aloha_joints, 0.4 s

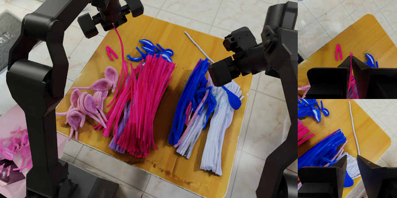R joints 8 121 106 -50 -13 -37, 498 -102 123, 38 27 -88, 72 -68 10, 21. L joints 5 126 118 -64 -10 -44, 495 283 133, 29 20 -93, 76 -64 10, 1. Camera 89 -14 626, 39 17 -91, 39 -92 0
[0.086, 2.194, 2.059, -1.114, -0.174, -0.775, 0.01, 0.141, 2.112, 1.848, -0.868, -0.222, -0.646, 0.24]

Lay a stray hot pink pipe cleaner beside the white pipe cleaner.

[-0.028, 2.130, 2.131, -1.272, -0.121, -1.139, 0.00, 0.223, 1.708, 1.527, -0.915, -0.187, -0.358, 0.40]
